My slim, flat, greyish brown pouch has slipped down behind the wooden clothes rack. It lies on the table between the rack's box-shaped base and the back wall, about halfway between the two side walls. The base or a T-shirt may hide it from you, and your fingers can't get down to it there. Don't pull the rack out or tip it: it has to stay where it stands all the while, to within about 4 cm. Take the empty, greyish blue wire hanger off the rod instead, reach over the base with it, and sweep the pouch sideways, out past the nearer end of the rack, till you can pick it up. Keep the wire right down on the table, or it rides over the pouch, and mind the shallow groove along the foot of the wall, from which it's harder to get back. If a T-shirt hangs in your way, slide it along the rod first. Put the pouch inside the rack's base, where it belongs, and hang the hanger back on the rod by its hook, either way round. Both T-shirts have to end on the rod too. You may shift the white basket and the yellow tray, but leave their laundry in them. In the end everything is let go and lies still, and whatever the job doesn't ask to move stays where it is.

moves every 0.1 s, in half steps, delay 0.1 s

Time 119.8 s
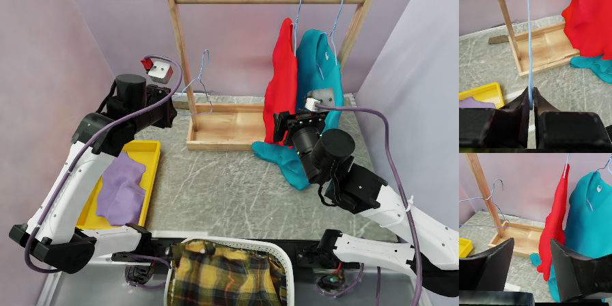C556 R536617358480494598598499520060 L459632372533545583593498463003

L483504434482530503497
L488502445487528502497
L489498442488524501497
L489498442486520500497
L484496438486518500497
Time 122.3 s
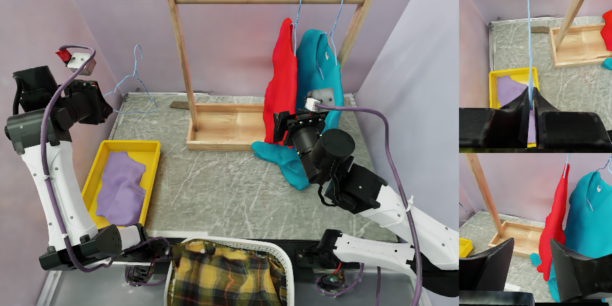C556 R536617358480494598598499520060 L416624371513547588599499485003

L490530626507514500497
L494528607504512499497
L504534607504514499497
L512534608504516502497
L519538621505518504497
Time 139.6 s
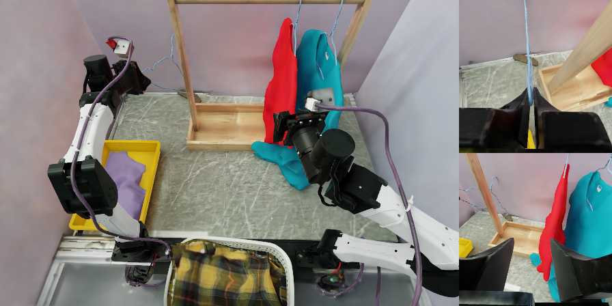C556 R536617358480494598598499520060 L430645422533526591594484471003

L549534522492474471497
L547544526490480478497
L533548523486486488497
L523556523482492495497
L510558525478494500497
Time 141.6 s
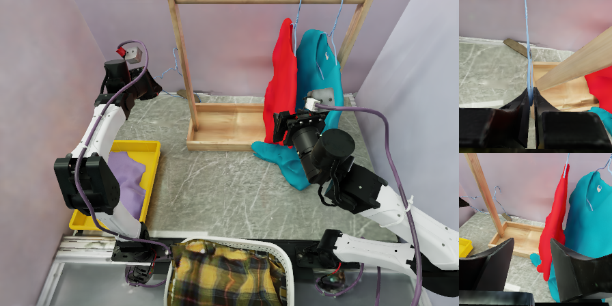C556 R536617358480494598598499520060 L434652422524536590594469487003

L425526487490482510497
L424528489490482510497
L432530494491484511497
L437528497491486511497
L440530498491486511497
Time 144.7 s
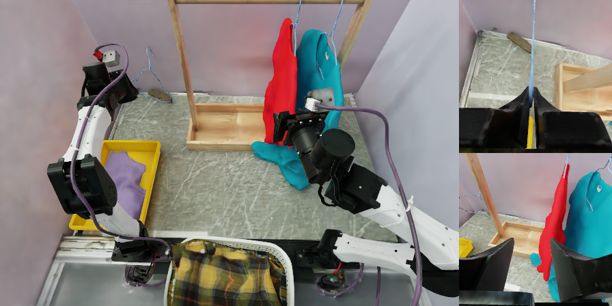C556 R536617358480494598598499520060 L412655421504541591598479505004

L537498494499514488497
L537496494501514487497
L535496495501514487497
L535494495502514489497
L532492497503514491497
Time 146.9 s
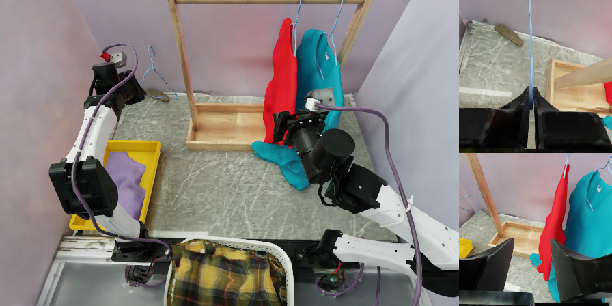C556 R536617358480494598598499520060 L423654419504543590596473508003

L534490510507444493497
L531498513507442493497
L529502514507440493497
L529506517505442494497
L508508519505452497497
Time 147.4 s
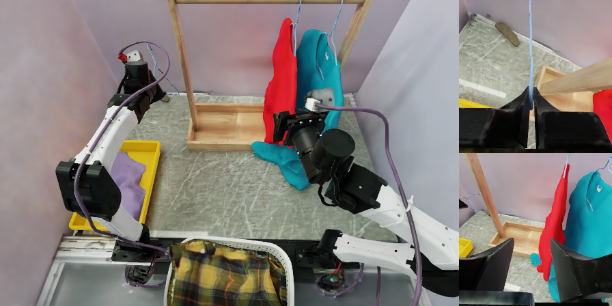C556 R536617358480494598598499520060 L437653419485540590590469529003

L504518519502458499497
L499524516499464498497
L501524516499470498497
L504528517497478500497
L502530513496484501497
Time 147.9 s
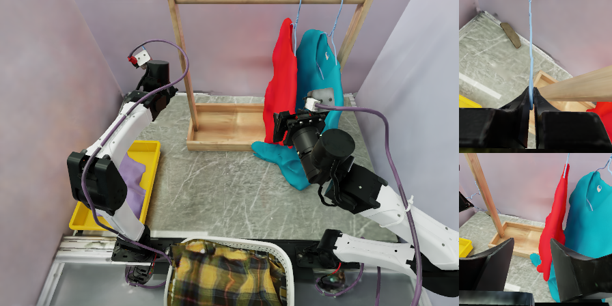C556 R536617358480494598598499520060 L442654422473539588584465542003

L495530513494486502497
L495528513495486503497
L494530512492490503497
L494532512491494504497
L490530510491494504497
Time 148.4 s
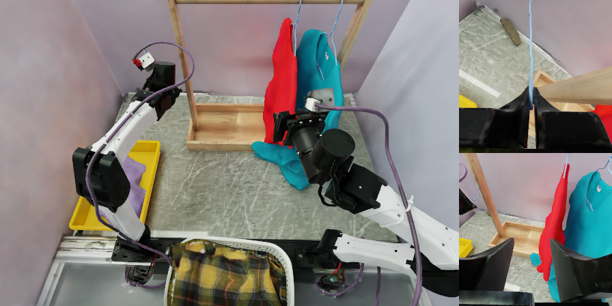C556 R536617358480494598598499520060 L443657423471541586582465544003

L488524511490494502497
L490520510491496501497
L490518510491496501497
L491520508494496502497
L490522507492496503497
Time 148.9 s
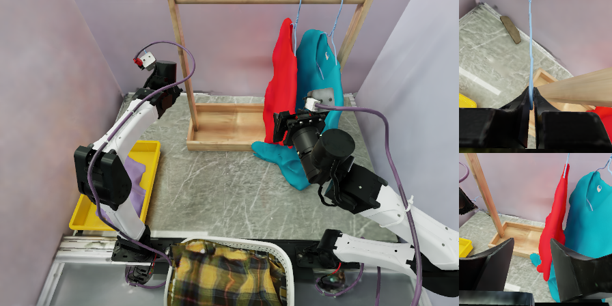C556 R536617358480494598598499520060 L443657423471543586582465545003

L490520507495496503497
L489512505
L488508501
L488508501
L490506500
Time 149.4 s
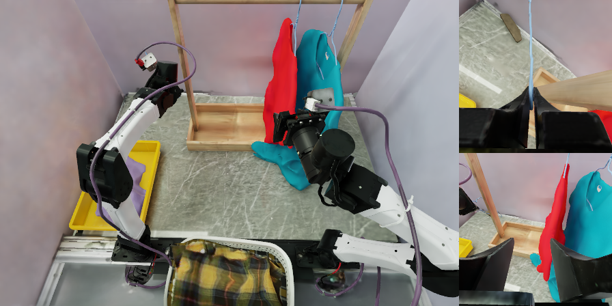C556 R536617358480494598598499520060 L443659424471544585582466546003

L493506500
L494506499
L496506498
L496506498
L498504497
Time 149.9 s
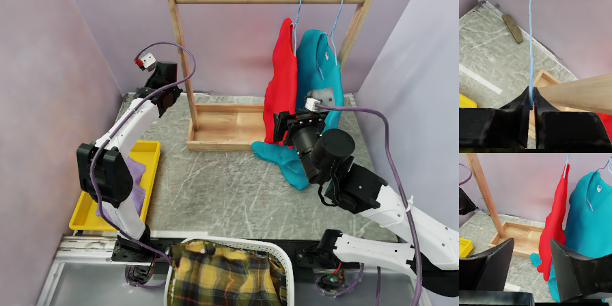C556 R536617358480494598598499520060 L443659424470544585582466547003

L499504498
L499506498
L499504498
L500504497
L500504497
L500504497
L500504497
L499504498
L499504498
L500504497
L500504497
L500504497
L500504497503500500497
L504504495507502500497
L505510489507502500497
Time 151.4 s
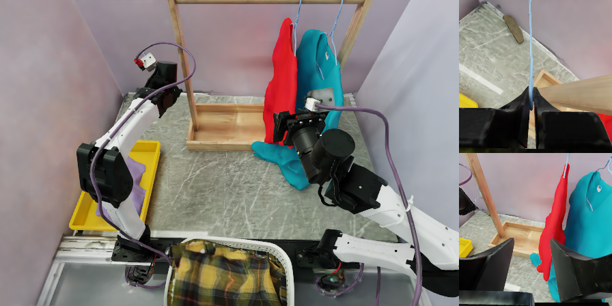C556 R536617358480494598598499520060 L442660424469543585582467547003

L506510481506504501497
L505506479
L503506481500504503497
L501502487493504505497
L497500492489502505497
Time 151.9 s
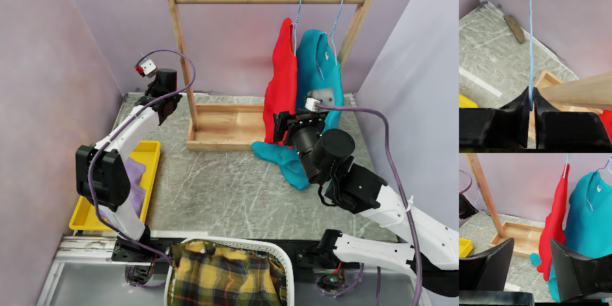C556 R536617358480494598598499520060 L441663423469541586582466546003

L489498498487500506497
L482494505486498507497
L472494512486498507497
L465496512486496507497
L462494505487498506497
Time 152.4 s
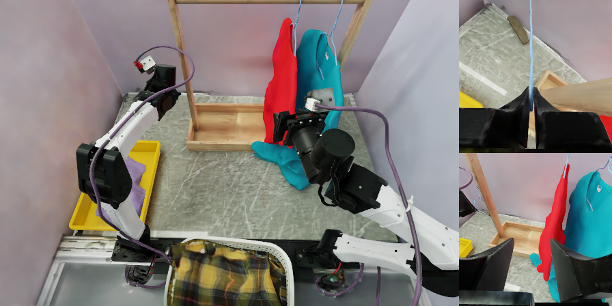C556 R536617358480494598598499520060 L438662424466544583583472549003

L466490497487500506497
L469488487489504505497
L469486480489506505497
L467486474492510506497
L466482465492512506497
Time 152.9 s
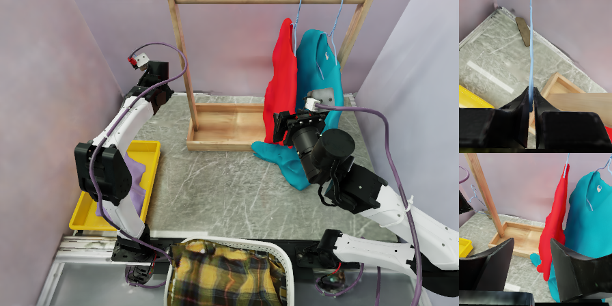C556 R536617358480494598598499520060 L432661424465547581584477550003

L463480457492514506497
L465480456493516505497
L469480458495520503497
L472480463497522502497
L474480467500522503497
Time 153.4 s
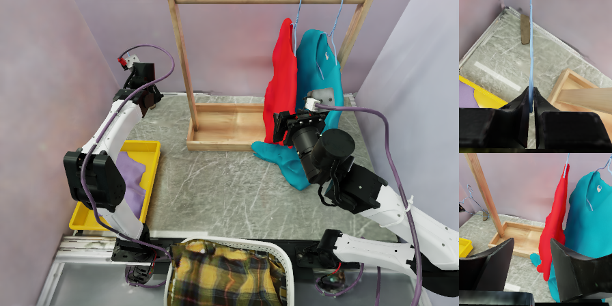C556 R536617358480494598598499520060 L424660418468550580587483545003

L478482472501520502497
L484482477503518500497
L489480484504514499497
L492480489504512499497
L493480490504510499497
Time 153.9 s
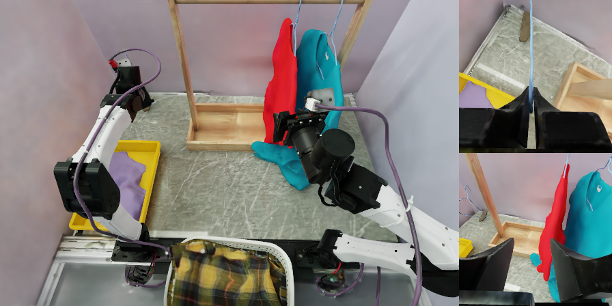C556 R536617358480494598598499520060 L419660414473552581591486539003

L493480490504508499497
L492480489506506498497
L489480488506504498497
L492480489506502498497
L494480492506500498497
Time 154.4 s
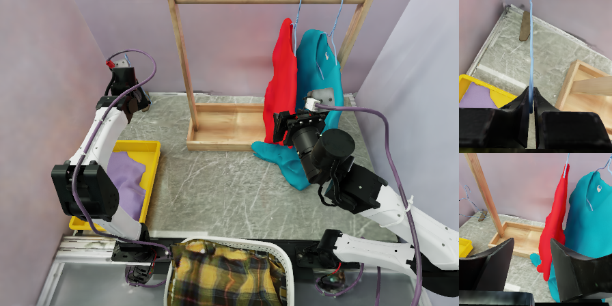C556 R536617358480494598598499520060 L417661413474552581592486537003

L499478496508500497497
L499478496508500497497
L502478496508502497497
L502478496508502497497
L500478497508500497497
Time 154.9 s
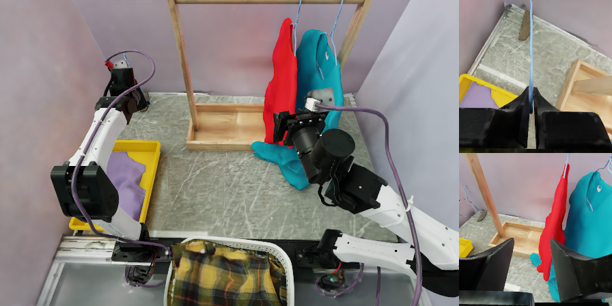C556 R536617358480494598598499520060 L416661412474552581592486538003

L503480500506502498497
L504480502506502498497
L503482505506502498497
L505484507506502498497
L505486507
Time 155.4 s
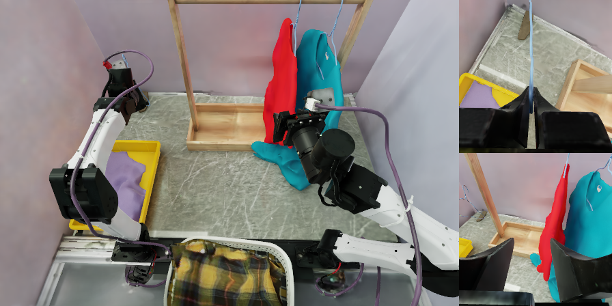C556 R536617358480494598598499520060 L416660411475552582592486537003

L505488507
L505488507
L503488508
L502488506
L502488506
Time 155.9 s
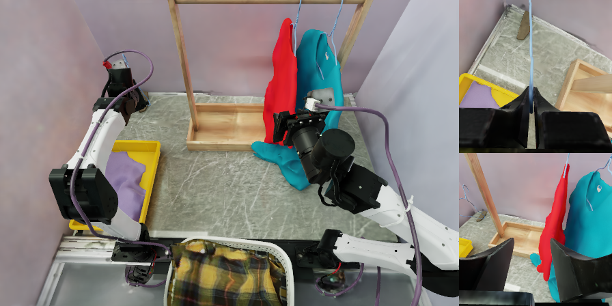C556 R536617358480494598598499520060 L416660411475552582592485537003

L502490506
L501490504
L502492503
L501494502
hold
